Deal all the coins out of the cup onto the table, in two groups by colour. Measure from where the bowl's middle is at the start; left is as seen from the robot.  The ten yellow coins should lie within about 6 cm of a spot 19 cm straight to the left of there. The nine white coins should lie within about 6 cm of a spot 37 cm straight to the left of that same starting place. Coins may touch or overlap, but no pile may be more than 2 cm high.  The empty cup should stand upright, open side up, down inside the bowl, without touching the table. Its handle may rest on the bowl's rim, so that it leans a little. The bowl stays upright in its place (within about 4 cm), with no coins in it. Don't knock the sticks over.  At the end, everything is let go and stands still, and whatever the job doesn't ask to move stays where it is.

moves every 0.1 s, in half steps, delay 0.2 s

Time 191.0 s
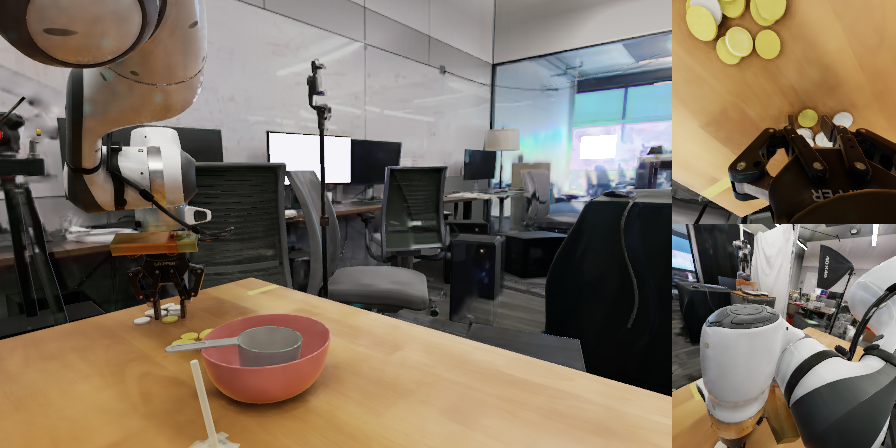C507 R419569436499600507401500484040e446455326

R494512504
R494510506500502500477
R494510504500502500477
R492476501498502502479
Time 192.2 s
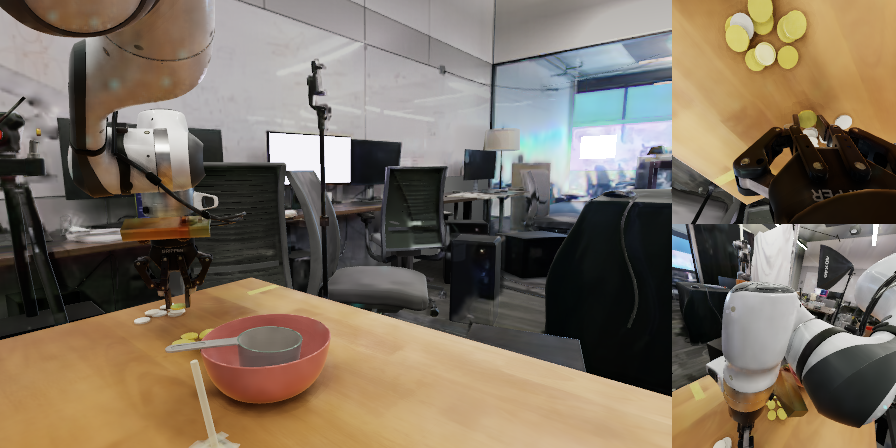C507 R425563432499600507403501477027e450451320

R550502418486472499490
R543500429488474497490
R530502448490480497490
R517504465492488497490
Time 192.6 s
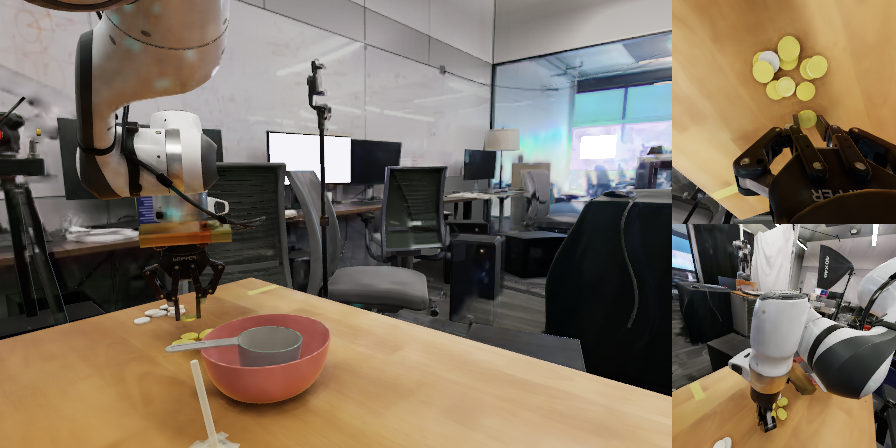C507 R433565423499600503406500466027e454450314

R509502479494490496490
R505500488496492496490
R506496494496494496514
R506492498498494496513
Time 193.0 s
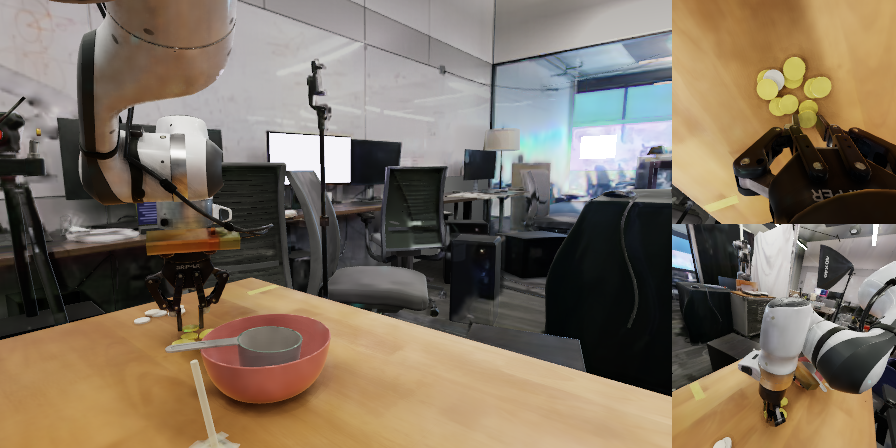C507 R435567418498600501408499462027e456450312

R506468500498494496513
R506446500498494496500
R531440490498494496500
R558440476496496496500
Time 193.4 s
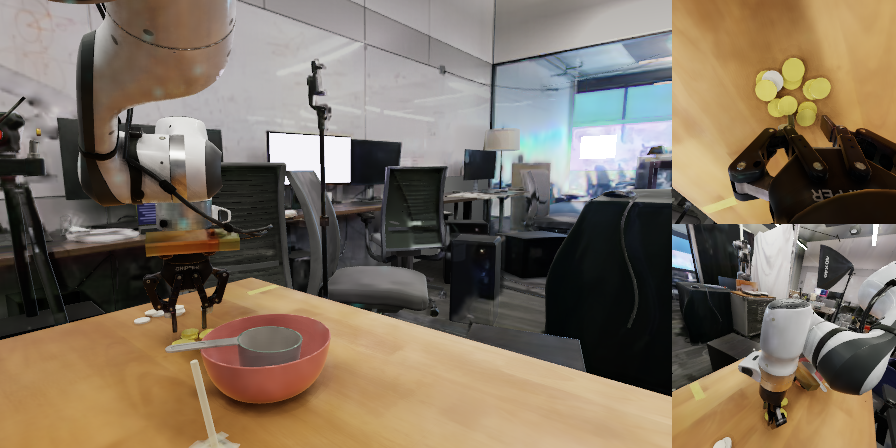C507 R434567418498600501408499462040e456450311

R556454470494496496500
R557470464494496500500
R549480462494496500500
R546484465494496502500
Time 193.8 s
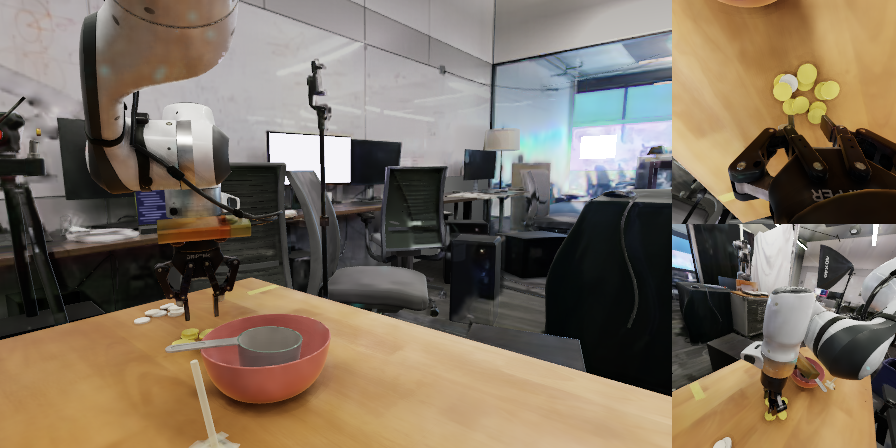C507 R441562418500600502408501461040e456448309

R532484470494496502500
R526490474494494502500
R516496479494494502500
R515500481494496502500
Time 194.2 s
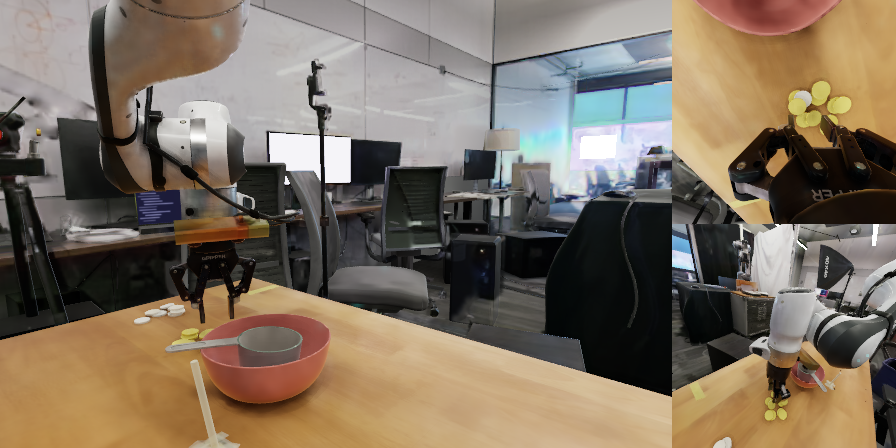C507 R448562415501600502408501462040e458447305

R513504483494496502500
R513504485496496502500
R515504487496496502500
R515504489
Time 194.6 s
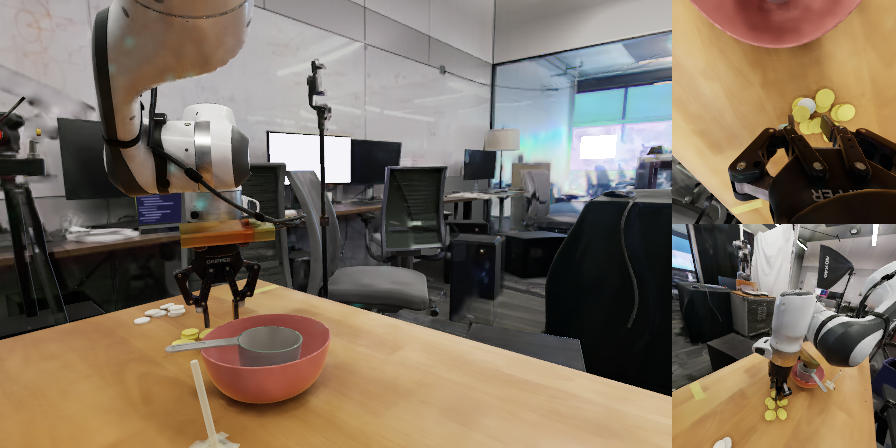C507 R450564413501600501408501461040e459448304

R514504493
R510500497
R508496499
R506494502
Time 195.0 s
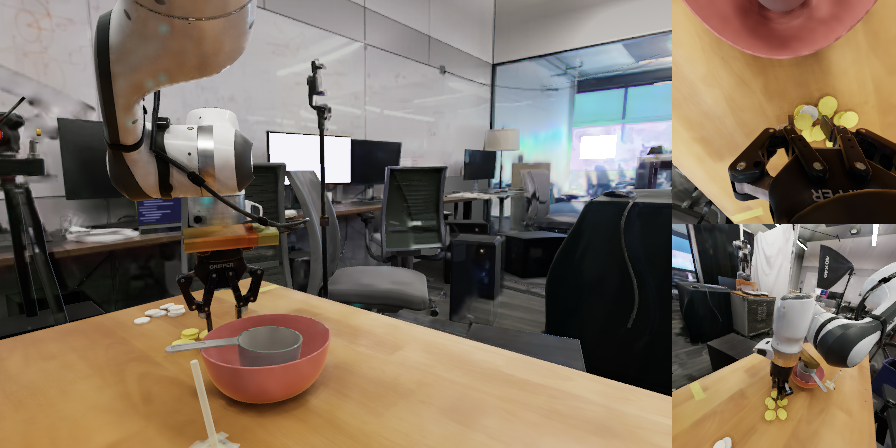C507 R452566411501600500408501461040e459448304

R504494504
R504494504
R504494504
R504494502
R502494502
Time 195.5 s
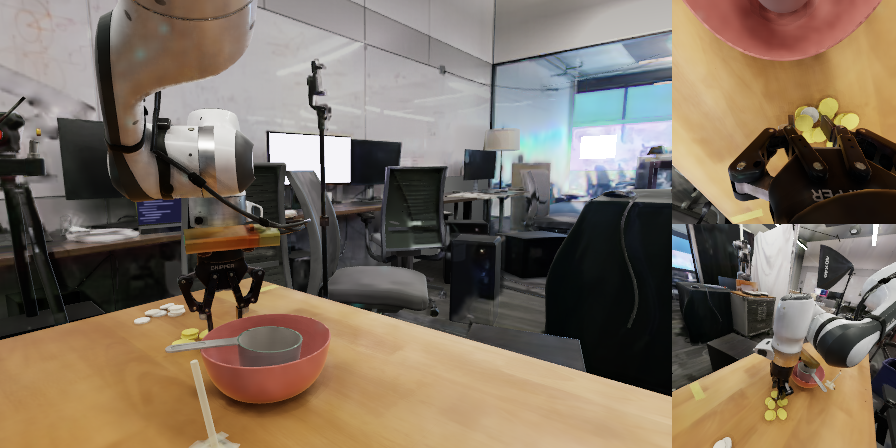C507 R452566411501600500408501461040e459448304

R498496500
R494496500
R494496500
R494498500
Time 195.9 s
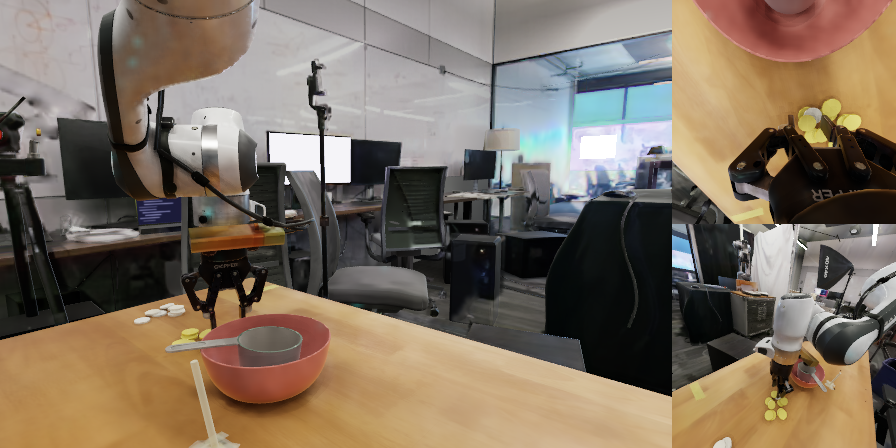C507 R453565411501600500409501459040e459448304

hold
hold
hold
hold
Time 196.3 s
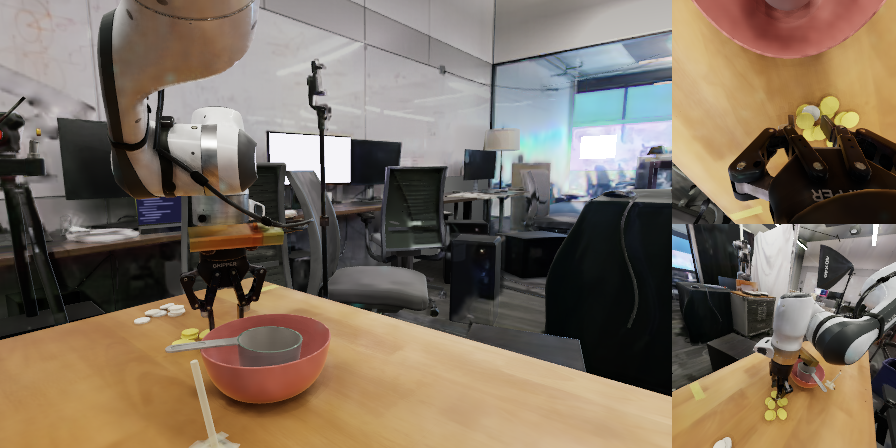C507 R452565412500600500409500459040e459448304

hold
hold
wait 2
R500504504500492500500
R498508506500486500500
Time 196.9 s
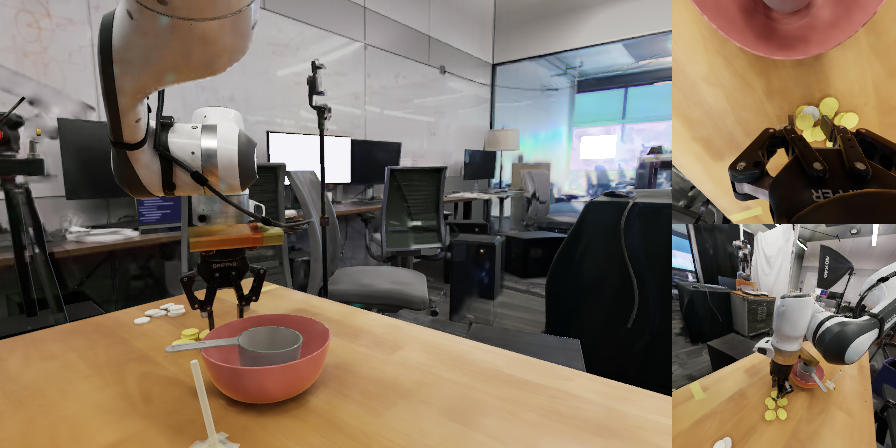C507 R452565411500600500409499459040e459448304

R497512510500482500500
R497514508500486500500
R499518508500490498500
R501514508500494498500
